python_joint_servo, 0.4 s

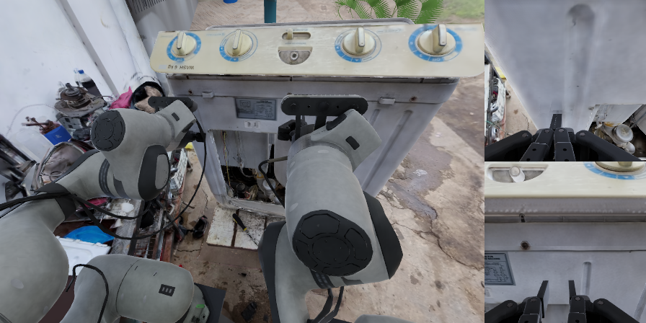R joints -1 -72 40 -162 9 163 29, 376 -50 687, 95 1 -31, 2 -100 1, 26. L joints 2 -57 -1 -169 -2 158 2, 426 290 558, 73 0 -68, 0 -100 0, 0. Camera -33 -13 1003, 63 22 -75, 22 -97 -9
right.servo_j([-0.026, -1.259, 0.701, -2.823, 0.155, 2.844, 0.513])
right.gripper.move(0.026)
left.servo_j([0.041, -0.997, -0.021, -2.944, -0.044, 2.760, 0.028])
left.gripper.move(0.000)

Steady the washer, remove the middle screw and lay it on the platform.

right.servo_j([-0.162, -1.306, 0.881, -2.829, 0.181, 3.053, 0.650])
left.servo_j([0.041, -0.991, -0.021, -2.940, -0.044, 2.762, 0.028])
